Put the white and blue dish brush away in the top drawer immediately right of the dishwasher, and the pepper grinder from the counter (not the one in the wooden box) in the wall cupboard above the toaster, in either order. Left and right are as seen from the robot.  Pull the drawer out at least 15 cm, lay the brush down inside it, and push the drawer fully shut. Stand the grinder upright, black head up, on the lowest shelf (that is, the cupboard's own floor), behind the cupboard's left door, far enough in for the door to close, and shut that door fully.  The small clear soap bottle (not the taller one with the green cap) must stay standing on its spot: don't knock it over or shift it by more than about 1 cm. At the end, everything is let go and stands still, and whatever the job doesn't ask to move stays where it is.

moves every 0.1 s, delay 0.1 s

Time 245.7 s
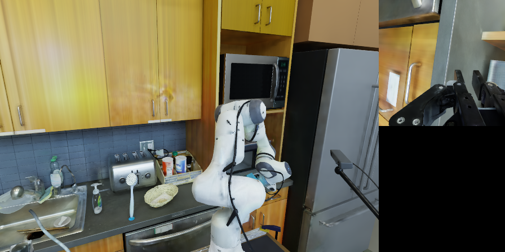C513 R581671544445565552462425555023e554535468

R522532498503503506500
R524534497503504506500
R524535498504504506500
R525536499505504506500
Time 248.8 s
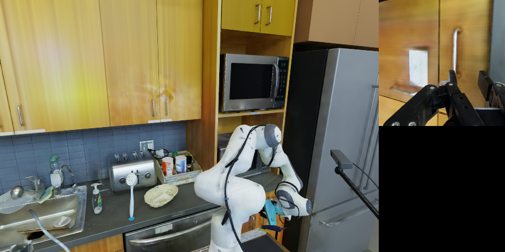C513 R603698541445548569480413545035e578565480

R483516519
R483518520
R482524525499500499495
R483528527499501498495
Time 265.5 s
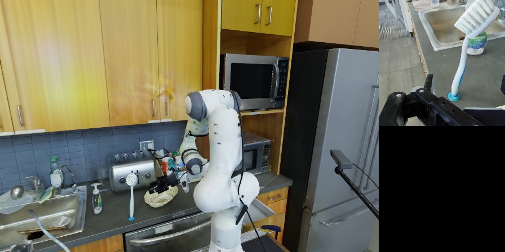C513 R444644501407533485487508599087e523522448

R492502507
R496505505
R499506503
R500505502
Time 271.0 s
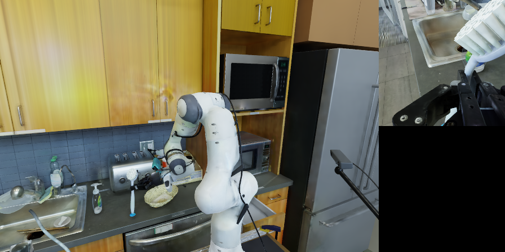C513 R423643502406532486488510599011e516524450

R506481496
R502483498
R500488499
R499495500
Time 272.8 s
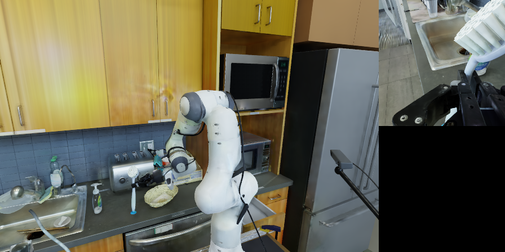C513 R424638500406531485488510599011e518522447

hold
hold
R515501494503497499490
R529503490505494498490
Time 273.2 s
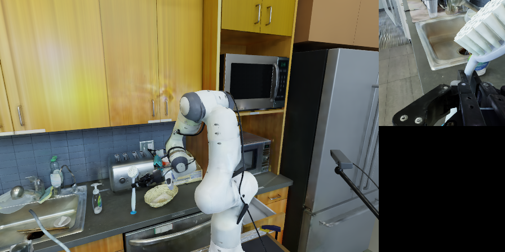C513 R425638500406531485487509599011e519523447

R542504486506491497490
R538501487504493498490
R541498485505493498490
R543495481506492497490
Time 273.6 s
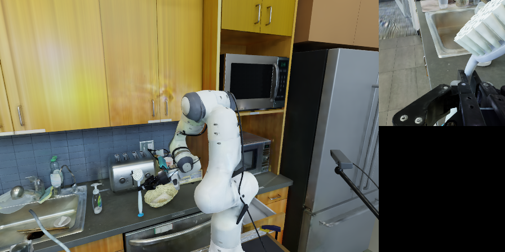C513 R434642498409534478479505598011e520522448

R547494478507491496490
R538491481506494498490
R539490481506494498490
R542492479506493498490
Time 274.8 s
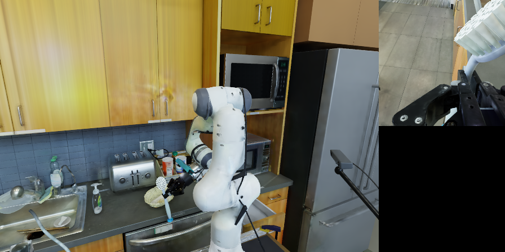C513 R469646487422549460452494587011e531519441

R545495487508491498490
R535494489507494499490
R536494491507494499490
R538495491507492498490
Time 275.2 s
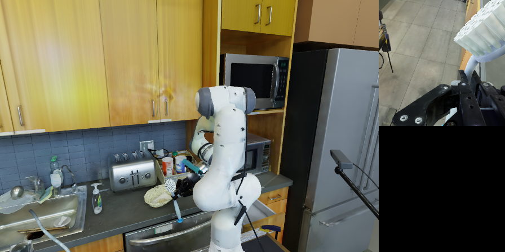C513 R481647485428553456444491582011e534518439

R543496492508491497490
R533495495507493498490
R534495498507493499490
R536495500508492498490
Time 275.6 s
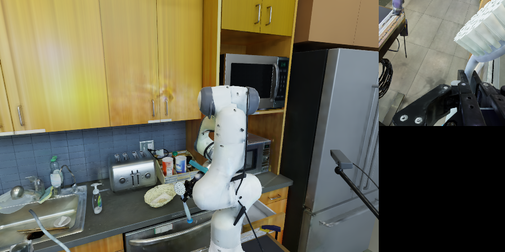C513 R493649483434558452436489576011e536518438

R542496502508491498490
R533495503507493499490
R533495505507493499490
R536496505508492498490
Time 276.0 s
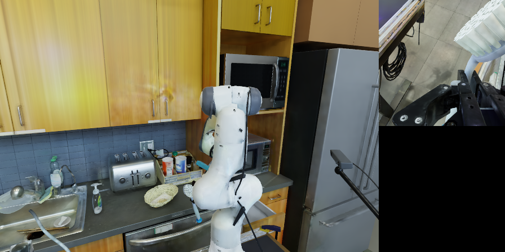C513 R505651482440563450429487569011e538518438

R541498506508490497490
R532497506507492498490
R533497507507492498490
R536499507507491498490
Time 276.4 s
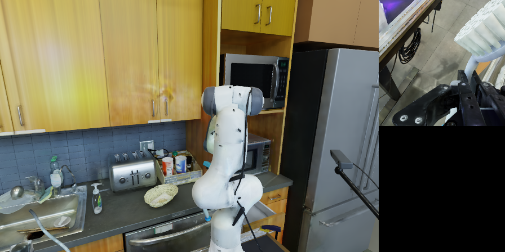C513 R517652483447568449422486561011e539518438

R542501507508490498490
R533500507507493498490
R534502507507492498490
R537503508507491497490
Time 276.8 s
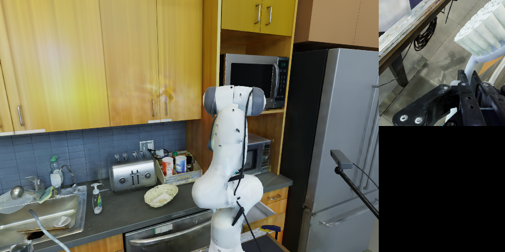C513 R529652484454572448417485553011e541518437

R543505510508490497490
R534505510507492497490
R536507512507492497490
R538509513508490496490
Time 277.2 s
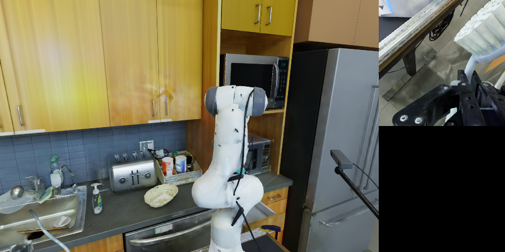C513 R541653484460576448412484544011e542518437

R544510515509489496490
R535508513507491497490
R535508515507491497490
R538508518508490496490
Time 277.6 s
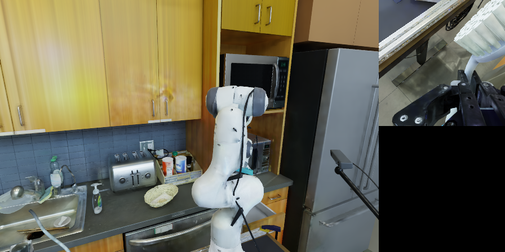C513 R552655486468580449407485535011e543518439

R543509521509489495490
R534508519508491496490
R534508521507491497490
R536508524508490496490
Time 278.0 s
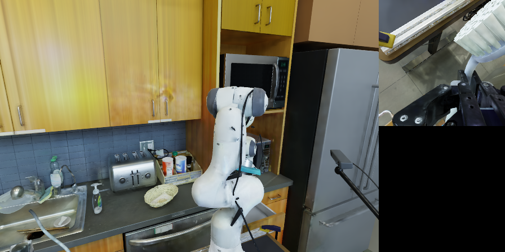C513 R564656489476584451404487525011e544519441

R541509528508489496490
R533507524507491496490
R533508527507491496490
R534508530507490496490
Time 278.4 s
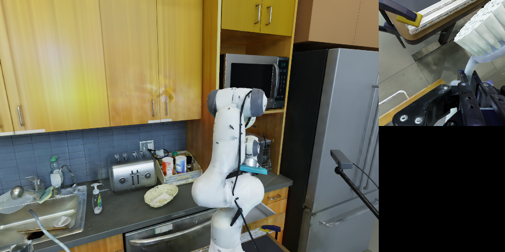C513 R574658493483587454402489515011e544520445

R537509535508489496490
R531507530507491496490
R532508531507490496490
R533509533508489496490
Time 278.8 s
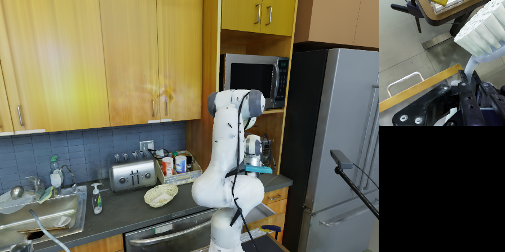C513 R584660500490590458401491506011e544522450

R536510537509488495490
R529508531507491496490
R527516530507492496490
R526523530509492497490
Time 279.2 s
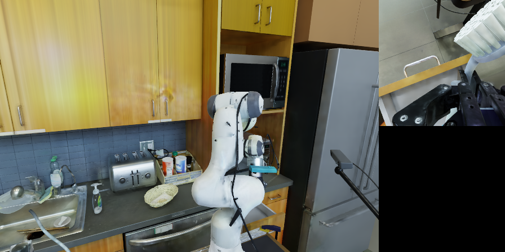C513 R594663507497593463400495495011e545525455

R527530533511492497490
R520525527509495498490
R512531524509497500490
R507536522510499501490
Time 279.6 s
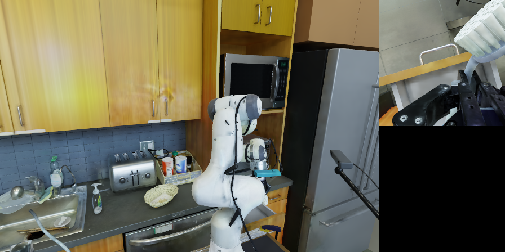C513 R602670512503595469401499488011e546529462

R505543522512500502490
R503535519510500502490
R499535522510501502490
R495535528511501501490
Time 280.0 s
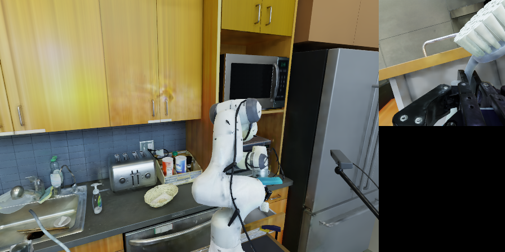C513 R605682515502597476401499487011e549534468

R493535534512501501490
R488533540512501501490
R485530544512501501490
R485524545512501501490
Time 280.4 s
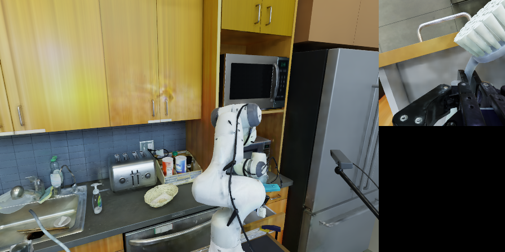C513 R603692521501599484401499487011e551540474

R485525545516501502490
R487525542518501502490
R491520532516501502490
R494520525517501502490
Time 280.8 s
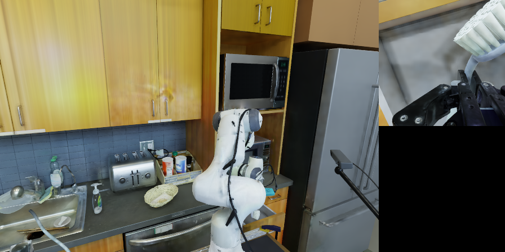C513 R598701532499600496401499486011e555545478

R495519522518501502490
R495518520518501502490
R497513514515502501490
R498510510512502501490
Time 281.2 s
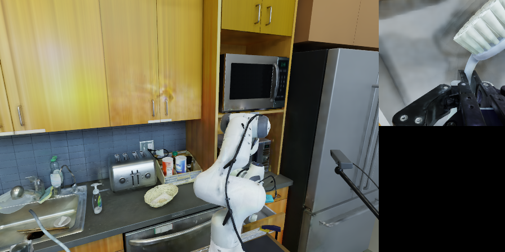C513 R597708538497599512401499485011e564550478

R497506508510502500490
R496505508509502500490
R495504508509502499490
R495506506509502499490
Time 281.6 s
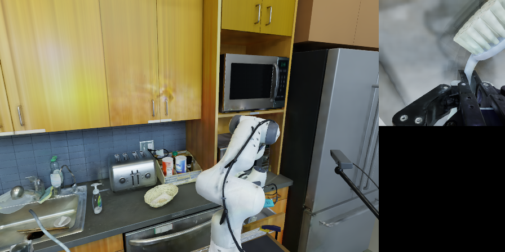C513 R597711540496598521401499485011e574554476

R495509505508502500490
R495510502507502500490
R495510501504502500490
R495510499
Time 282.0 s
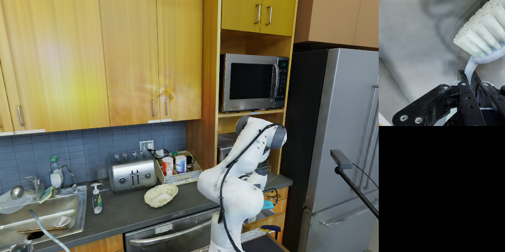C513 R597711542495596528401499486011e580556473

R495509498
R495509498
R495509498
R495509498
R495509498
R495509498
R495509498
R495509498
R495509498
R495509498
R495509498
R495509498501501499532
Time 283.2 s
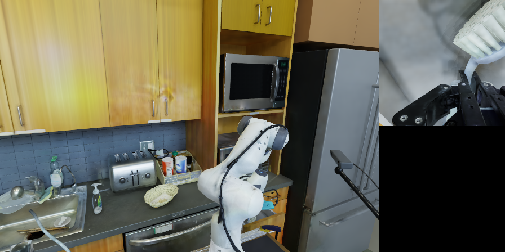C513 R597711542495596529401499486011e581556472

R495509498501501499532
R495509498501501499532
R497505500502501498519
R499500503502501499507
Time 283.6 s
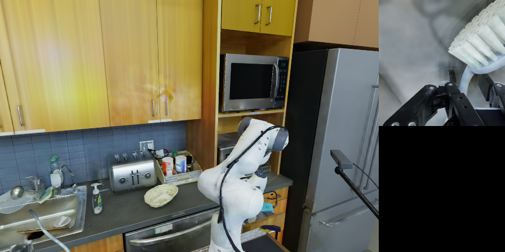C513 R596714541495596528401499486039e582558473

R501495504
R502494503
R502494501
R501495500
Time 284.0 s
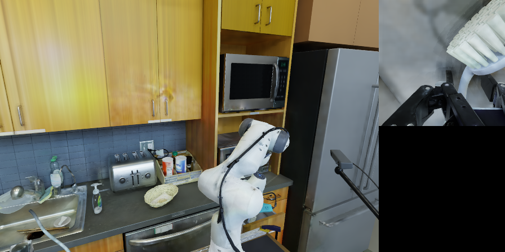C513 R595714542496595530401500487043e583559473

R499496499
R499497499
R499497499
R500491497
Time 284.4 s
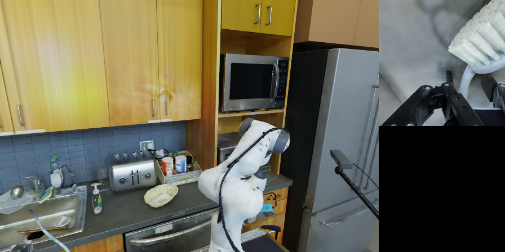C513 R596714542496595530401500487043e583559473

R500485496
R500471491
R499460485
R503448474
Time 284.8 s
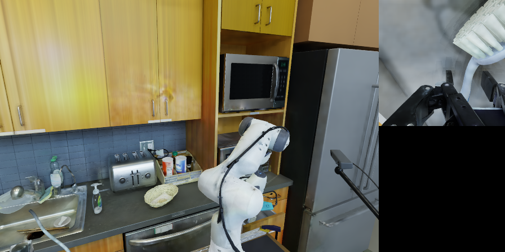C513 R597711543497595531401501488043e582556471

R507440464
R514437454
R518437448
R520439445
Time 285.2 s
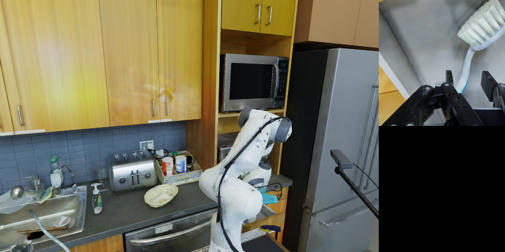C513 R601695537497595532401501488043e578543462

R520441445
R511459459
R502475473
R494490486
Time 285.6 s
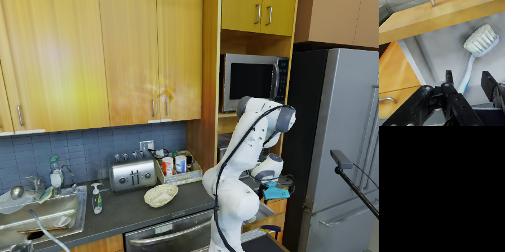C513 R608679524497595531401501488043e573531448

R491499494
R492501497
R496501497
R498500498
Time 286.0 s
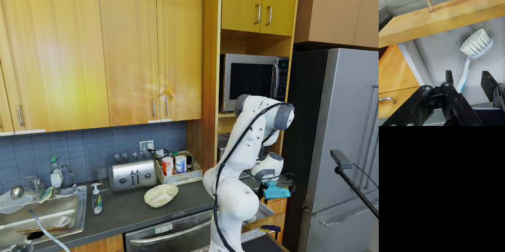C513 R607678521497595530401501487043e570529446

R498499499
hold
hold
hold
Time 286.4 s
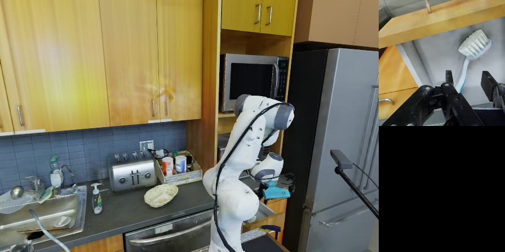C513 R606678521496595530401500487043e570529446

hold
R508502488499494499489
R516507475498488499489
R520509470497485498490
R526512462497481498489
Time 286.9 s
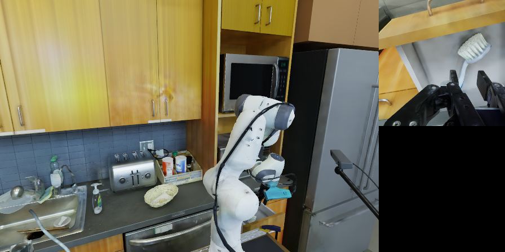C513 R607679518494596529402500482032e571528445

R528513460496479498489
R524513464497480498490
R524514464497480498489
R525516464497478498489
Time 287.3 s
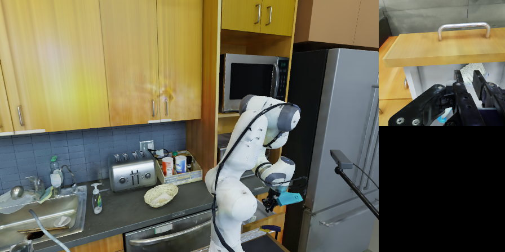C513 R614681507491597524406500465020e574529441

R522516468497480498491
R523524469497479499491
R522531472497478499491
R518531480498482499491
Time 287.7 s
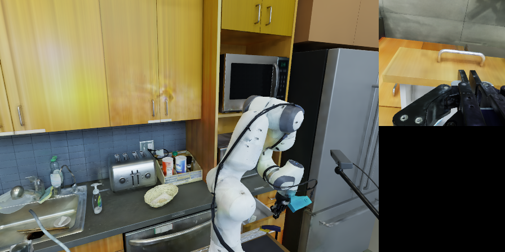C513 R619684496489598519415500448005e576529438

R514542491499488500500
R510551499500493501500
R509559503501495500500
R509553505501496499500
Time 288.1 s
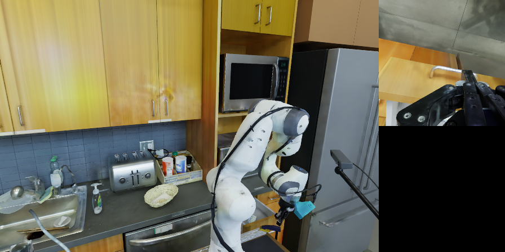C513 R621691491486598515420498440001e582533439

R507556507501496499500
R506557508501496499500
R506554508501496499500
R507547507501496498500
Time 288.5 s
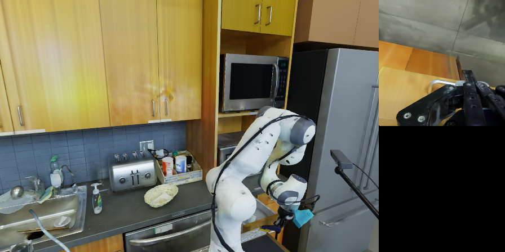C513 R620703491486598515420498440001e590541442

R507539506501497498500
R506531507501497498500
R505526509501497498500
R501520516501496498500
